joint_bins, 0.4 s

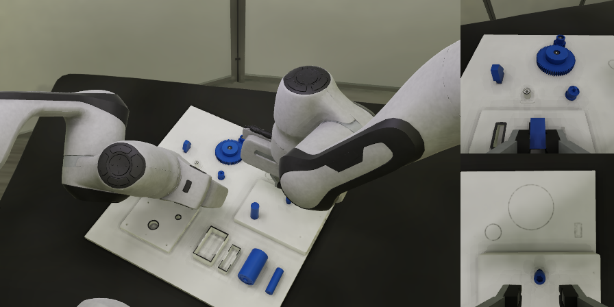R joints -10 33 35 -125 -36 148 122, 487 5 72, 0 0 -100, -41 -91 0, 30. L joints 68 60 -55 -130 133 161 -24, 511 205 40, 52 -24 -82, -41 -91 1, 12. Camera -125 64 955, 61 5 -79, 9 -100 0

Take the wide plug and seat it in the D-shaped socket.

128 128 128 128 128 128 128 105 128 131 129 129 130 127 128 0
